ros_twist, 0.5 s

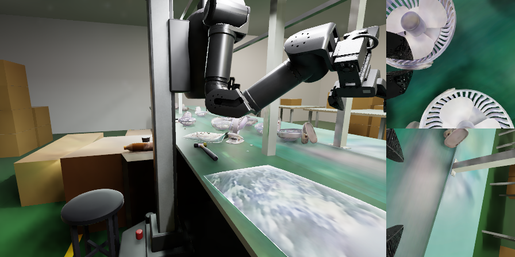R 378 -437 210, 75 32 -58, 39 -92 0, 92. L 460 487 75, 6 -4 -100, -82 57 -7, 14. Camera -282 -860 264, 26 95 -18, 96 -26 -1

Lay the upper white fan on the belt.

right_twist: {linear: {x: 0.000, y: 0.000, z: 0.000}, angular: {x: 0.00, y: 0.00, z: 0.00}}
right_gripper: {position: 0.092}
left_twist: {linear: {x: 0.001, y: 0.001, z: -0.023}, angular: {x: 0.00, y: -0.01, z: 0.00}}
left_gripper: {position: 0.000}
